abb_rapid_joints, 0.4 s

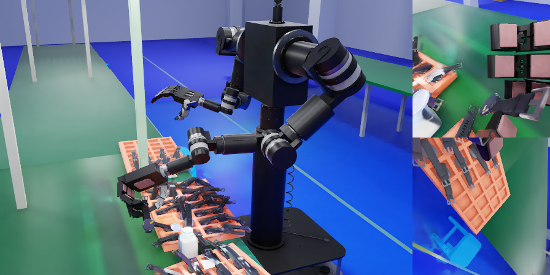R joints 95 -78 -133 -109 -90 86 63, 351 -469 269, 92 2 -38, 2 -100 0, 117, tips -37 84 167, 68 210 227, 65 238 202, 65 257 170. L joints 45 99 92 45 154 29 82, 694 306 141, 3 -27 -96, -95 -30 5, 7, tips -17 -100 157, -27 -128 145, -40 -120 100, -38 -137 75. Camera 940 1680 945, -32 -88 -34, -94 34 0
T_ROB_R: MoveAbsJ [95.0,-77.8,-132.9,-108.7,-90.0,86.3,63.3], vmax, fine, tool0;
T_ROB_R: g_MoveTo 117.0;
T_ROB_R: Set_thumb [-37.5,84.3,166.9];
T_ROB_R: Set_index [68.3,210.4,226.9];
T_ROB_R: Set_middle [65.3,238.4,202.4];
T_ROB_R: Set_ring [64.8,257.3,169.8];
T_ROB_L: MoveAbsJ [44.5,98.6,92.0,45.4,154.4,28.9,82.0], vmax, fine, tool0;
T_ROB_L: g_MoveTo 6.6;
T_ROB_L: Set_thumb [-16.9,-99.5,156.9];
T_ROB_L: Set_index [-26.9,-127.6,145.4];
T_ROB_L: Set_middle [-39.6,-119.7,100.2];
T_ROB_L: Set_ring [-37.6,-137.5,74.6];

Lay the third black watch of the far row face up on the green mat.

T_ROB_R: Set_thumb [-37.4,84.4,166.9];
T_ROB_R: Set_index [67.9,210.3,226.9];
T_ROB_R: Set_middle [65.0,238.3,202.3];
T_ROB_R: Set_ring [64.7,257.3,169.8];
T_ROB_L: MoveAbsJ [42.0,96.3,94.8,41.8,154.2,28.6,79.0], vmax, fine, tool0;
T_ROB_L: g_MoveTo 5.0;
T_ROB_L: Set_thumb [-16.3,-99.6,157.1];
T_ROB_L: Set_index [-27.4,-127.5,145.4];
T_ROB_L: Set_middle [-39.6,-119.6,100.1];
T_ROB_L: Set_ring [-37.5,-137.3,74.5];
